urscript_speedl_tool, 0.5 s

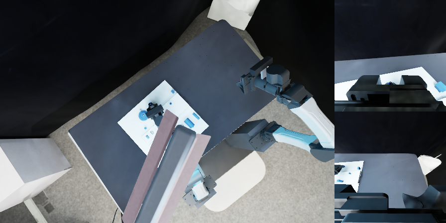R 371 843 266, -44 67 59, 80 0 60, 74. L -98 1044 179, -48 28 83, 86 0 50, 12. Camera 1075, 0 99 13, 100 0 0

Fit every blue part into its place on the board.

speedl(in_tool([0.000, 0.000, 0.000, 0.00, 0.00, 0.00]), a=5) # right
rq_move(0) # right
speedl(in_tool([-0.001, 0.001, 0.000, 0.00, 0.00, 0.00]), a=5) # left
rq_move(255) # left
